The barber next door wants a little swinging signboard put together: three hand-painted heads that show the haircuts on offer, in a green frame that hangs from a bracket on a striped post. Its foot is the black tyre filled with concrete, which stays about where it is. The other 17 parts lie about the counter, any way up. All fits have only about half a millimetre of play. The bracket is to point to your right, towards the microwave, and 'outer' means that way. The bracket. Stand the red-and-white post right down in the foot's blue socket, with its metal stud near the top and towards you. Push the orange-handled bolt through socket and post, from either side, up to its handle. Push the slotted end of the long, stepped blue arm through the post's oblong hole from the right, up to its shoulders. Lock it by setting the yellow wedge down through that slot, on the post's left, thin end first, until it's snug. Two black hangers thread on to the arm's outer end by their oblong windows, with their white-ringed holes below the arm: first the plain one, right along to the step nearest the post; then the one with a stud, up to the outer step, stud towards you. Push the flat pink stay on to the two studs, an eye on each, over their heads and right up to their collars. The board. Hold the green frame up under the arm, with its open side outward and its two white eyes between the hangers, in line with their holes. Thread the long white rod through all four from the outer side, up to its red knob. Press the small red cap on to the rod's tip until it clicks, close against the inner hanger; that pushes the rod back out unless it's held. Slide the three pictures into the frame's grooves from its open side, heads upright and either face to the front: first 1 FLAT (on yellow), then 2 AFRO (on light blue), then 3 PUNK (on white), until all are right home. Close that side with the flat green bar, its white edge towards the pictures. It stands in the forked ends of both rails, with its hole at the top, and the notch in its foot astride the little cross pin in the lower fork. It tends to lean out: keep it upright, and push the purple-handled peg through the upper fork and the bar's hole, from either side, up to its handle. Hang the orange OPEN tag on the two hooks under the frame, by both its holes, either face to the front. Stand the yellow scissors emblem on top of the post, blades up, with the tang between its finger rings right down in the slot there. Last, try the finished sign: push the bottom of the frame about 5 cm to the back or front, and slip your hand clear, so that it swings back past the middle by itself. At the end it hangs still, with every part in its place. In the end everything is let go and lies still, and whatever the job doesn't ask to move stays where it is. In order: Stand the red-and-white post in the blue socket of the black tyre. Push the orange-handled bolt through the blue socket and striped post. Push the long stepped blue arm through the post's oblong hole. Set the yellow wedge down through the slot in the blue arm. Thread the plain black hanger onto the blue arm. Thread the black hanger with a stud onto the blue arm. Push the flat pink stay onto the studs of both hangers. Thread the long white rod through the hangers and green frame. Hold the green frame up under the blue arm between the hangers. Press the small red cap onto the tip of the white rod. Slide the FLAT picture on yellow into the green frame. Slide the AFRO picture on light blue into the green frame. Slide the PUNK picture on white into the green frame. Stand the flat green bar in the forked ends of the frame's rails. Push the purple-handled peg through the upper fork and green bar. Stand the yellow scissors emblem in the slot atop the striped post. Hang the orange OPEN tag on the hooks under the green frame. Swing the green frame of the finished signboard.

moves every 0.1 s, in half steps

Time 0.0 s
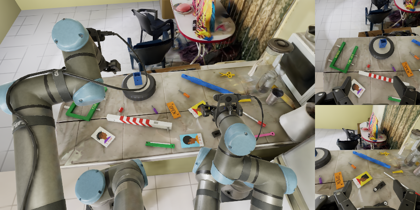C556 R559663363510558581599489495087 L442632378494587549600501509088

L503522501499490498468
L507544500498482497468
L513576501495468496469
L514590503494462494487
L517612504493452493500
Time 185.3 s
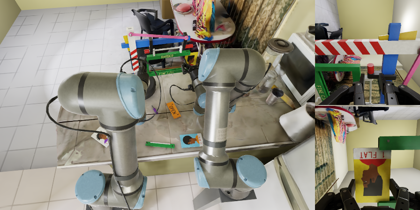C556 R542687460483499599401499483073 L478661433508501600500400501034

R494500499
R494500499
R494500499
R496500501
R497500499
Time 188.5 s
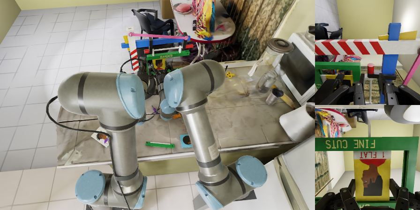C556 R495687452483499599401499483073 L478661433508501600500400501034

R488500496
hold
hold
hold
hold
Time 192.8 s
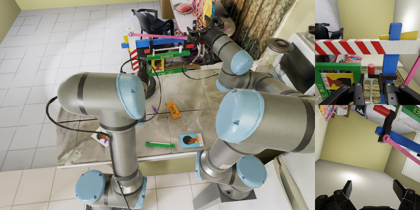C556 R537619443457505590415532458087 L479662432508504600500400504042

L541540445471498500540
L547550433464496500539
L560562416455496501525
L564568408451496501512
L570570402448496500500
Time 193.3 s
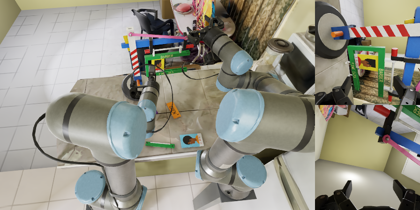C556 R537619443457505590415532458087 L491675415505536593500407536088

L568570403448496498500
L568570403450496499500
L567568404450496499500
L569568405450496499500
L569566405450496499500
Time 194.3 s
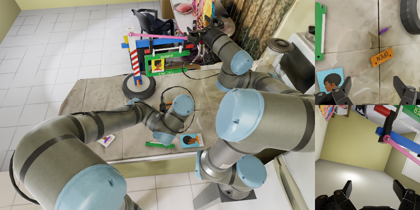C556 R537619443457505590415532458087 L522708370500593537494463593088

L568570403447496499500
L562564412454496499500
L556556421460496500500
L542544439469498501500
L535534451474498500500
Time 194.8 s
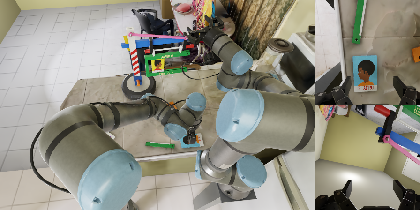C556 R537619443457505590415532458087 L534720352500600505491495600088

L520518475486500500500
L510508489493500500500
hold
hold
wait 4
L500522500
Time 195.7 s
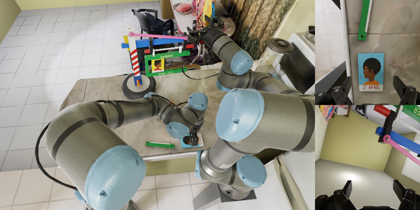C556 R537619443457505590415532458087 L536722350500600500491500600088

L500544500
L499562498
L499562498
L499556498
L499550498
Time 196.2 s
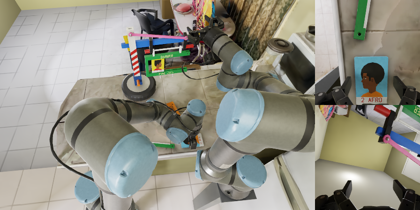C556 R537619443457505590415532458087 L536734350500600500491500600088

L499530498501500502460
L499514498501500502460
L499502498500500500460
L500500500500500500460
L500500500500500500460
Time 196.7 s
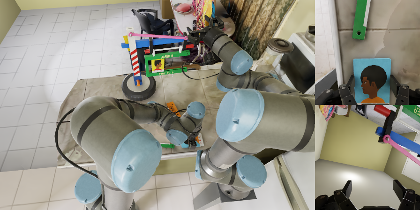C556 R537619443457505590415532458087 L536737350500600500492500600074

L499500498500500500460
L499500498
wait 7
R492494484502492492500 L500478500
R484490468502486484500 L499456498
R474482441504476473500 L500432507504502499490
R468480428504472466500 L502426513506506498490
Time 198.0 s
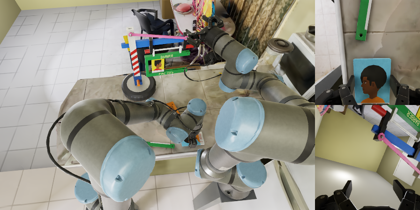C556 R534617437449509585424542450087 L536729350500600501492499600074

R464476416507468460500 L507428536516518499490
R462476412506466458500 L511436550522528497490
R464476416505468461500 L515438574535540499490
R466478422505470463500 L518434586542546499490
R474480438506476470500 L519430600548552504490
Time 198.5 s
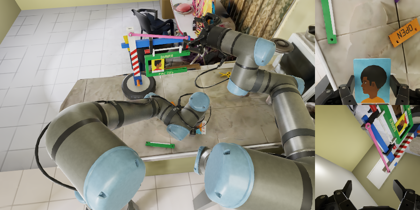C556 R525612418434525571455563437087 L539715365504597523519476595074

R478484448505480475500 L520432601548552507490
R485486462502486482500 L521434606551550512490
R487490468502488484500 L519440607551548517490
R492494484502492492500 L519442610553544523490
R495496492 L521444610552542526490
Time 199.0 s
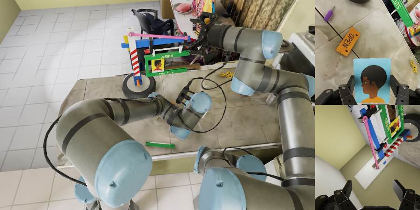C556 R522610411431532565470569434087 L543701389508581558556448564074

L523450612555536529490
L522452615554534532490
L521458617554528539490
L521460620553524542490
L520466623553518544490
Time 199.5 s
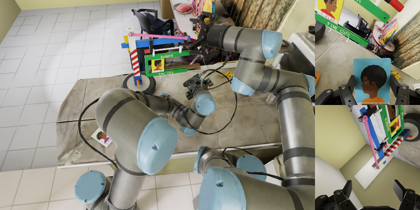C556 R522610411431532565470569434087 L548690416507552585583450524074

L521468625552514547490
L521476632552504550490
L522482633550498551490
L521490627543492551490
L517494622537488550490
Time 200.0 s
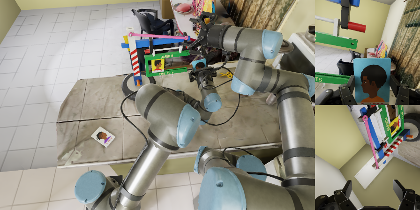C556 R522610411430532565470569434087 L554685445495516598598481509074

L515500600528486539490
L510504582522486531490
L505506556513488520490
L499506543508490516490
L484504523504494509490
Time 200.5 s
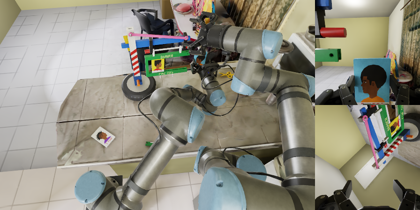C556 R522610411430532565470569434087 L556686461484500599599500516074

L469502511504496507490
L472500501
L488496500
hold
hold
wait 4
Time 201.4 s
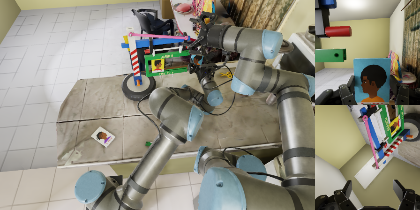C556 R522610411430532565470569434087 L552687462482499598598501518074

hold
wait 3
L490500499
L481500496
L482500498
L483500496
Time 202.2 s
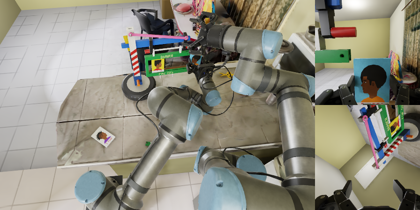C556 R522610411430532565470569434087 L549686461482499598598501518074

L483500496
L483500496
L484500498
L484500498
L482500498
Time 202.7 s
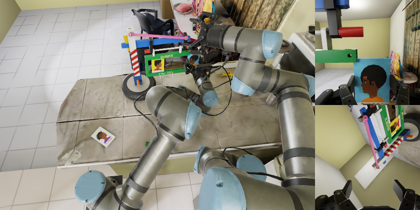C556 R522610411430532565470569434087 L546686461482499598598501518074

L489500498
L489500498
L489500498
L487500499
L490500499
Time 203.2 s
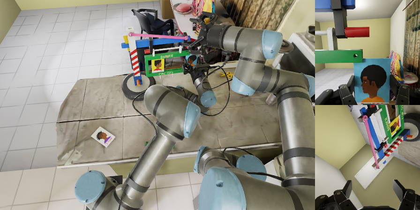C556 R522610411430532565470569434087 L543686460482499598598501518074

L492500498
L492500498
L492502498
L492502498
L493500500
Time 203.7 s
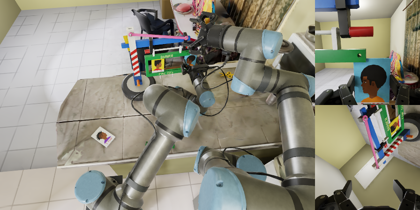C556 R522610411430532565470569434087 L541686460482499598598501518074

L494500499
L494500499
L496502498
L496500501
L494500499
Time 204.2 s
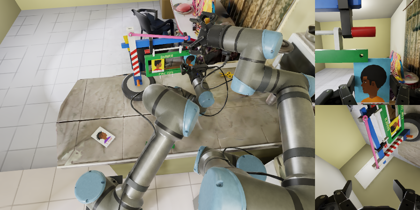C556 R522610411430532565470569434087 L540686460482499598598501518074

L493500500
L494500499
L494500499
L494500499
L493500500
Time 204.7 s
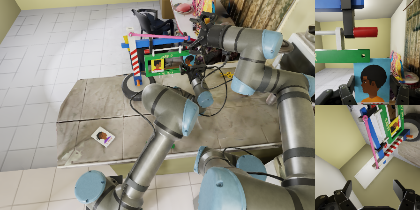C556 R522610411430532565470569434087 L539686459482499598598501518074

L496500501
hold
hold
hold
L481500496
L461500492
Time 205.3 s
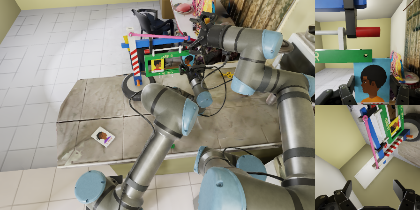C556 R522610411430532565470569434087 L537686459482499598598501518074

L441500490
L436500489
L433500489
L435498488
L436500489
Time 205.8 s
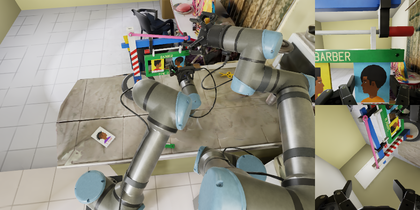C556 R522610411430532565470569434087 L524686457482499598598501518074

L433500489
L441500490
L449498491
L472500497
L487500499
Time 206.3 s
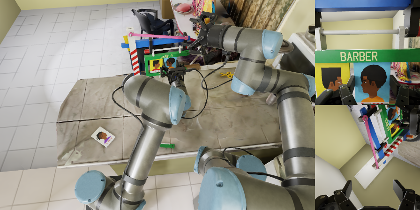C556 R522610411430532565470569434087 L512686455482499598598501518074

hold
hold
hold
L500500500500502500514
L500500500500502500514
L500500500500500500514
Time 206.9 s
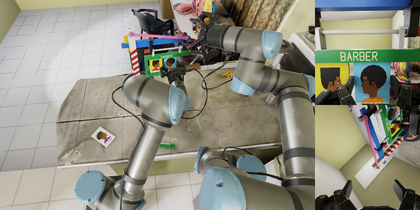C556 R522610411430532565470569434087 L512686455483499599599501517078

L500500500500500500510
hold
hold
hold
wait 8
L504500476
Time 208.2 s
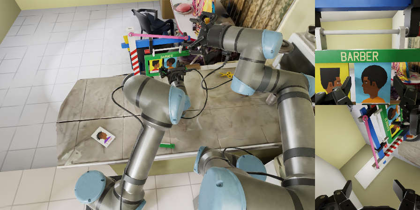C556 R522610411430532565470569434087 L512686454483499599599501517088

L508500454
L506502432496498498500
L501504428495498496500
L475510428486494490500
L456518433481490486500
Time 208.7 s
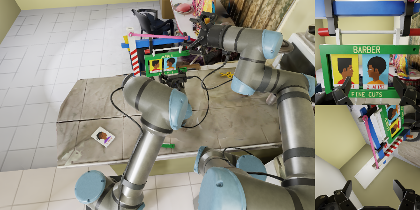C556 R522610411430532565470569434087 L510687440481505598598499519088

L426526426470486479500
L409534418464482478500
L393536409459480474500
L393540409460480471500
L394540407459480470500
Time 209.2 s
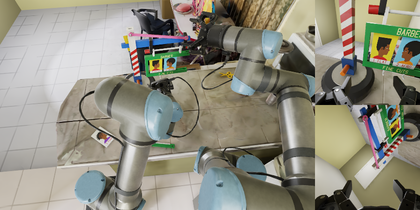C556 R522610411430532565470569434087 L488696420472538588593488535088

L394540407458480472500
L394538407458480472500
L394540407458480472500
L394540407460480471500
L394540407458480472500
